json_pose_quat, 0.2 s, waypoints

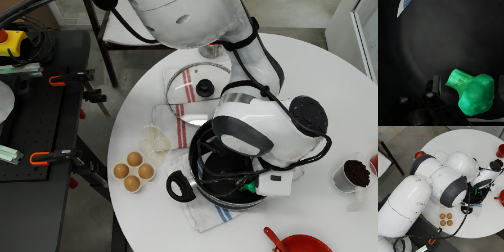R 594 -143 56, -14 4 -99, 80 60 -9, 64. Camera 451 -351 765, 0 46 -89, 100 -6 -2
{"arm": {"position": [0.594, -0.143, 0.056], "rotation": [0.071, -0.450, -0.890, 0.015], "gripper": 0.064}}

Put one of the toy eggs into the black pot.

{"arm": {"position": [0.587, -0.141, 0.135], "rotation": [0.076, -0.442, -0.894, 0.014], "gripper": 0.062}}
